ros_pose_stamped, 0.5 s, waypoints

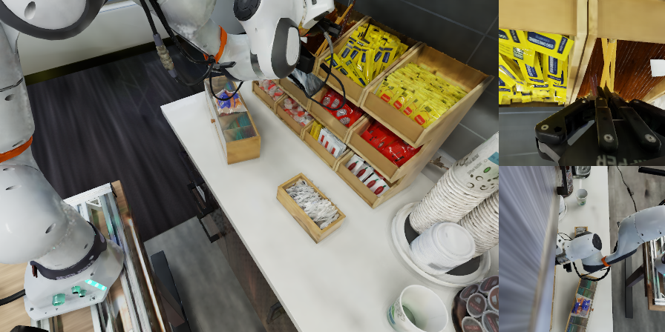R 778 170 361, 87 23 -43, -25 97 0, 5. Camera 226 -392 708, 29 55 -78, 88 -47 0
pose: {position: {x: 0.7778, y: 0.1698, z: 0.3611}, orientation: {x: -0.106, y: 0.839, z: 0.068, w: 0.529}}
gripper: {position: 0.0048}

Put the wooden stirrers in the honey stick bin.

pose: {position: {x: 0.7850, y: 0.1705, z: 0.3531}, orientation: {x: -0.106, y: 0.837, z: 0.069, w: 0.533}}
gripper: {position: 0.0000}
